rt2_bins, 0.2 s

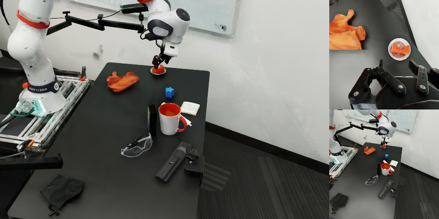R 465 330 82, -34 28 -90, 57 82 3, 73. Camera 725 -924 819, -15 76 -63, 98 19 0

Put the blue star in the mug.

0 138 109 130 121 115 145 46
